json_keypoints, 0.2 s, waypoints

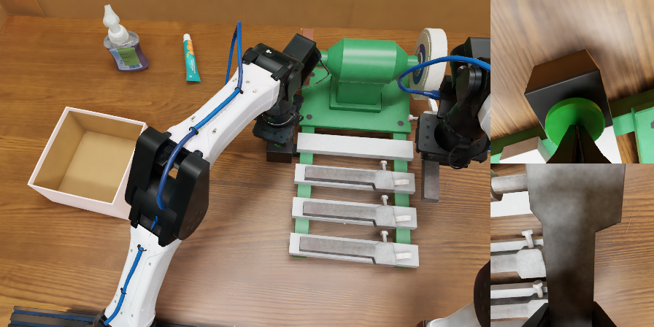R 327 -269 167, 9 0 -100, -14 -99 -2, 24. L 413 -7 86, 10 -7 -99, 92 -36 12, 0. Camera -4 2 846, 42 7 -91, 5 -100 -6
{"right": {"points": [316.5, -269.0, 286.6, 330.0, -246.6, 167.4, 323.8, -290.6, 166.8]}, "left": {"points": [401.0, 1.1, 205.2, 422.2, -10.5, 87.2, 403.7, -3.2, 84.8]}}

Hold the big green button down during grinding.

{"right": {"points": [317.8, -268.2, 287.8, 328.8, -259.7, 168.2, 326.0, -279.5, 168.2]}, "left": {"points": [401.9, 0.9, 204.7, 422.2, -10.1, 86.5, 403.2, -2.6, 84.3]}}
